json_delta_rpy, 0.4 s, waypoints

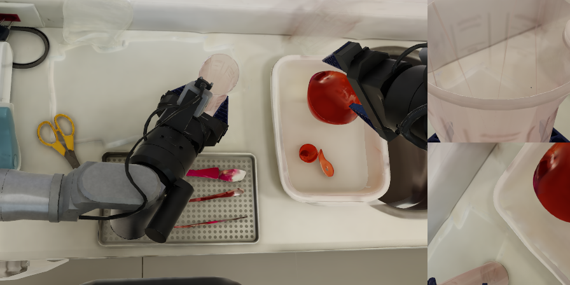R 421 -312 242, 57 10 -82, -61 -61 -50, 91. L 470 -128 81, 80 -49 -33, -52 -85 0, 60. Camera 159 -22 837, 27 -14 -95, -3 -99 13

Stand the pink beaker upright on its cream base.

{"right": {"position": {"x": 0.0, "y": 0.0, "z": -0.2}, "rotation": {"roll": 0.0, "pitch": 0.0, "yaw": -0.1}, "grip": 0.89}, "left": {"position": {"x": -0.1, "y": 0.3, "z": -0.1}, "rotation": {"roll": -0.1, "pitch": -0.1, "yaw": 0.0}, "grip": 0.89}}
